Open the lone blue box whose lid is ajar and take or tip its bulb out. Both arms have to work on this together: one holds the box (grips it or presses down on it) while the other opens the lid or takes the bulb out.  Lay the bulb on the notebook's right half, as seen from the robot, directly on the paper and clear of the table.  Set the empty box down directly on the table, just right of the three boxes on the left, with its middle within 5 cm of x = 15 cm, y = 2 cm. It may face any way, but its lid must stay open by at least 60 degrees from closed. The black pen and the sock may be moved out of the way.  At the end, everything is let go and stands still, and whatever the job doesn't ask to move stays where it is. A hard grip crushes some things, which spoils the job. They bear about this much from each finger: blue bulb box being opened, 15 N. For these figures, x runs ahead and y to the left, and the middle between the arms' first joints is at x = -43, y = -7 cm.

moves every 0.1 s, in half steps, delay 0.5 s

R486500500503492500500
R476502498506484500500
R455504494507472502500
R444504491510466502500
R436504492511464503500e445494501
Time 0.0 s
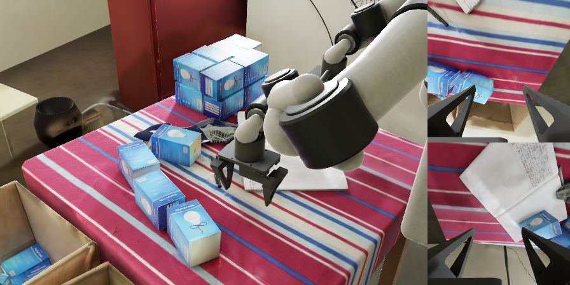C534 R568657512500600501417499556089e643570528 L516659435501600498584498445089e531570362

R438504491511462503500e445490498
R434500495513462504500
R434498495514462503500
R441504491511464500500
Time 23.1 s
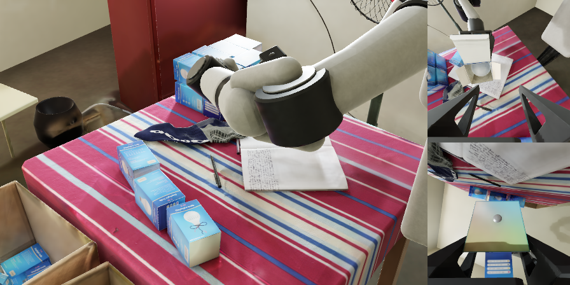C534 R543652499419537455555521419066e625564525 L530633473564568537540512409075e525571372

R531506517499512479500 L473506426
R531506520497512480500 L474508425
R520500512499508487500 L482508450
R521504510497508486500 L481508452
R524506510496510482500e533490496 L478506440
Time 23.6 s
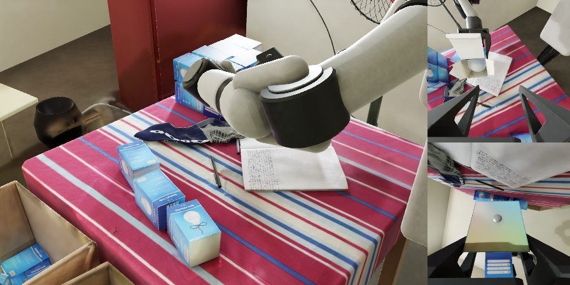C534 R544653503418542461550519416066e627562524 L527632468563568538540513409075e526569370

R531508517497512477500e541490494 L476508429
R520500512497508489500 L478510449
R520502509497508489500 L482506453
R524504510497510483500 L480504442
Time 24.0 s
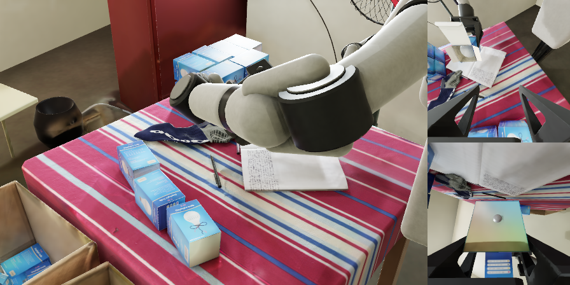C534 R549654508421552469544512411066e632558523 L522632456563568538540513409075e531566363

R528506517497512480500 L474506428
R520502509497508489500e527498496 L477506447
R527506513496512482500e533498496 L482504456
R536508523496518473500 L480502447
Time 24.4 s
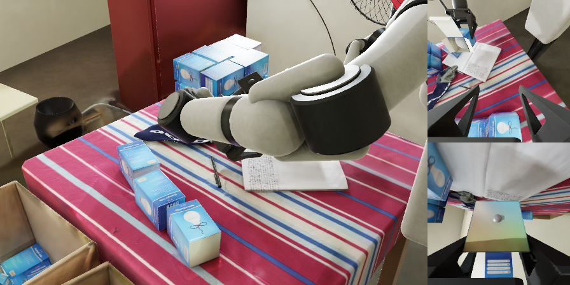C534 R554656512425561474538508408066e637556522 L518634445563568538541512410075e533564360

R545516532496522467500 L486506460
R536510532499520470500 L493506479
R519522523499514467500
R503530520500508466500e473514515
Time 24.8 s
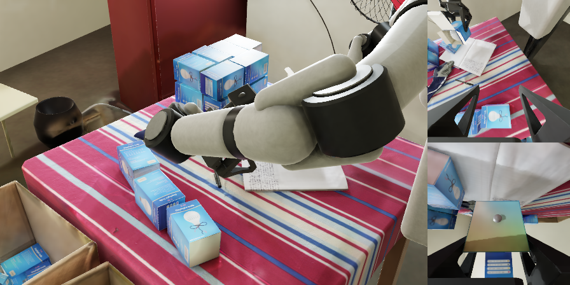C534 R559657517431570482529503404066e641554521 L514634434563568538541512410075e536563357

R480544514503502463500e443528525
R476560504502500462500
R483546497501496460500
R477516494502494465500
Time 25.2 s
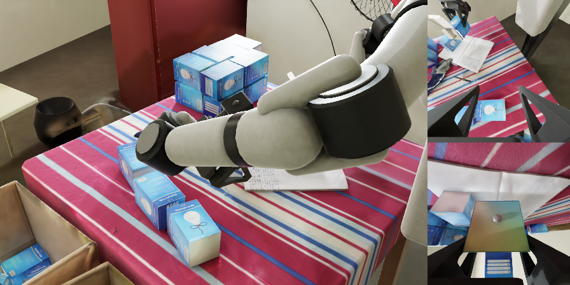C534 R567661523446583490514497401066e642553520 L511634428563568538542512410075e536563356

R467490498502492467500
R469484500500492469500
R473484495499494467500
R475486494499494467500
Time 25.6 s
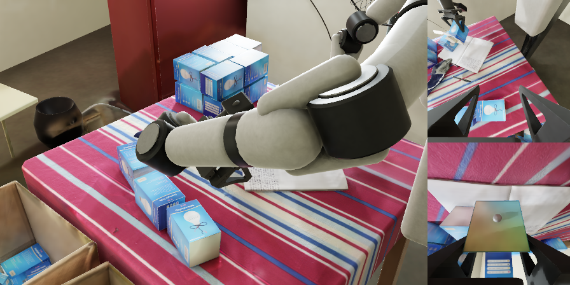C534 R566671528473596494509496400066e630557523 L512634428563568538542512410075e536563356

R476488490499494476500
R479492487500496483500
R489494489500498486500e476518498
R487494493499498487500e479520501
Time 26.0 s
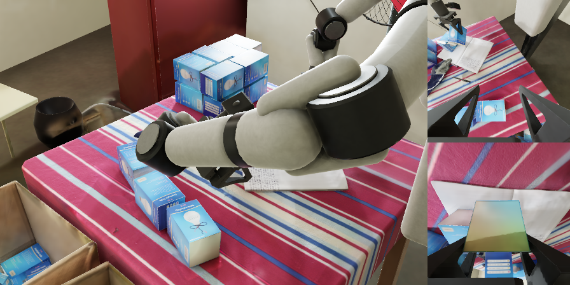C534 R562669530493600496511497401066e618559523 L512634428563568538541512410075e536563356

R494500491500498489500
R497502491500498489500
R509502492500498497500
R521504493497498503500
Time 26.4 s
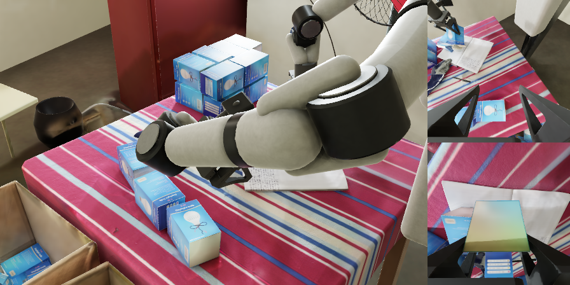C534 R558666530510599498511497401066e607561521 L512634428563568538541512410075e536563356

R533502496496498507500e548496518
R540502506498500507500e555496519
R537502506500502508500
R534504500498500507500
